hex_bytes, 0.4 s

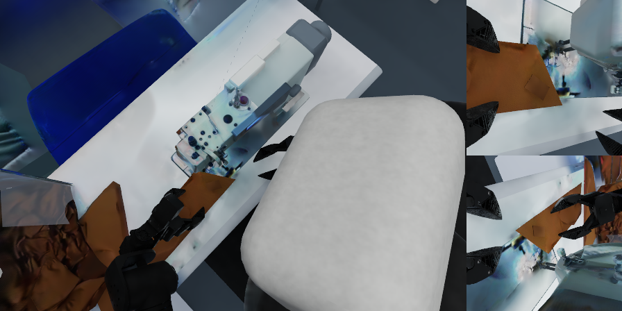R 76 815 141, -78 57 -25, -30 0 95, 39. L -122 865 49, 42 77 47, 75 0 -66, 71. Camera 872, 0 98 21, 100 0 0

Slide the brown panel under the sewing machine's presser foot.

8008008008008008008F18CB6508A68B78007223D9
